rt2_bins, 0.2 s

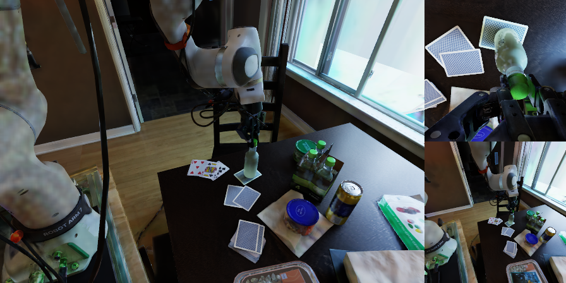R 559 -5 159, 5 -20 -98, 97 26 -1, 25. Camera 155 -425 624, 39 67 -63, 85 -53 -3

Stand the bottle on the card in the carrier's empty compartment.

0 128 128 142 128 128 128 255
